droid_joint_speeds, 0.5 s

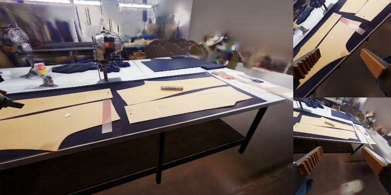R joints 82 1 -110 94 101 3, 337 -488 393, 90 0 -44, 14 -95 29, 68. L joints -65 24 -115 -100 98 -19, 415 403 318, 72 -1 -70, -36 -86 -36, 68. Base. Head 0 28. Camera 95 -1 497, 88 1 -48, 1 -100 0

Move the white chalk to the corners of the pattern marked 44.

[0.00, 0.00, 0.00, 0.00, 0.00, 0.00, 0.00, 0.00, 0.00, 0.00, 0.00, 0.00, 0.00, 0.00, 0.049, -0.008, -0.051, 0.00, 0.00]
